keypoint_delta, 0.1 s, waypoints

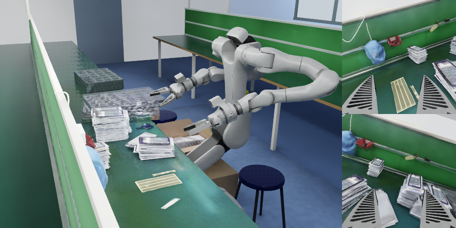R -86 631 1966, -86 34 -38, -48 -28 83, 119. L 79 633 1501, -91 35 -21, -13 25 96, 119. Camera 867, 0 34 94, 100 0 0

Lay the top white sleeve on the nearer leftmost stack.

R481516505543473467508524443 L474527476527487562446456584
